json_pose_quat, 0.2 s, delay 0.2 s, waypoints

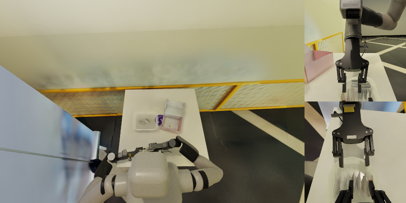R 218 14 73, -4 70 -72, 100 6 0, 29. L 200 69 71, 13 -98 -14, -99 -13 -1, 45. Camera 39 -3 1227, 49 -1 -87, -5 -100 -1
{"right": {"position": [0.218, 0.014, 0.073], "rotation": [0.272, -0.636, -0.673, -0.260], "gripper": 0.029}, "left": {"position": [0.200, 0.069, 0.071], "rotation": [0.430, 0.565, -0.499, 0.496], "gripper": 0.045}}

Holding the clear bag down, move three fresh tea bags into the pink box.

{"right": {"position": [0.218, 0.017, 0.072], "rotation": [0.272, -0.638, -0.672, -0.258], "gripper": 0.030}, "left": {"rotation": [0.431, 0.567, -0.499, 0.494]}}
